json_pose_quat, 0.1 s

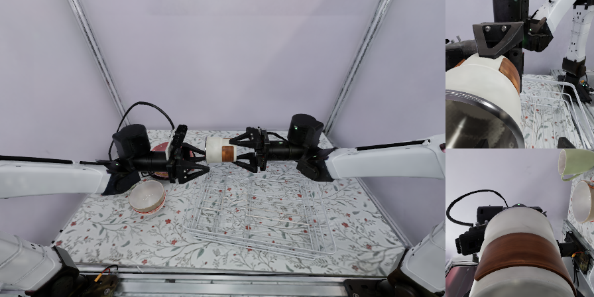R 272 -13 263, 1 100 -2, -2 -2 -100, 65. L 238 66 251, 2 -100 -5, -100 -2 6, 51. Camera -93 8 579, 77 2 -64, 2 -100 -1
{"right": {"position": [0.272, -0.013, 0.263], "rotation": [0.700, -0.714, 0.009, 0.005], "gripper": 0.065}, "left": {"position": [0.238, 0.066, 0.251], "rotation": [0.497, 0.531, -0.492, 0.478], "gripper": 0.051}}

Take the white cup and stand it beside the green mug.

{"right": {"gripper": 0.023}, "left": {"position": [0.242, 0.056, 0.260], "rotation": [0.491, 0.521, -0.499, 0.488], "gripper": 0.052}}
